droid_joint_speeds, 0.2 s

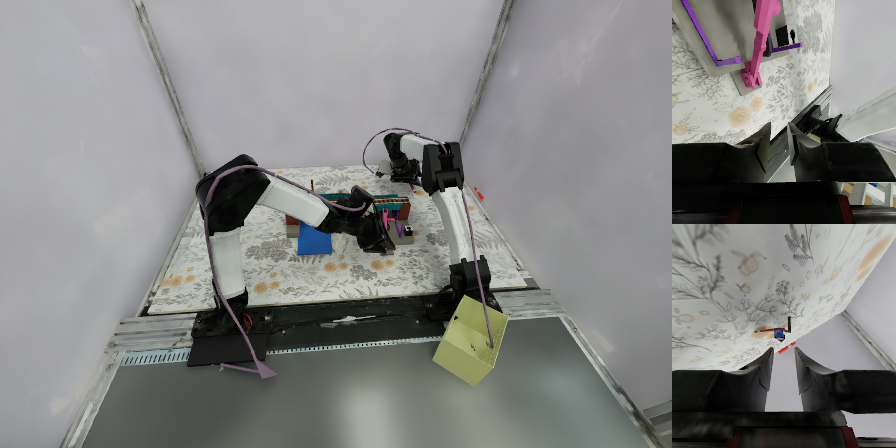R joints 8 148 130 -56 30 -65, 550 -333 53, 33 -45 -83, 84 -26 47, 33. L joints -63 101 55 6 6 -61, 168 -126 88, 26 -73 -63, -20 -68 71, 28. Camera -381 67 707, 73 -6 -69, -8 -100 0

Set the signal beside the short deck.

[0.00, 0.01, 0.00, 0.00, 0.00, 0.00, 0.62, 0.00, 0.00, 0.00, 0.00, 0.00, 0.00, 0.67]
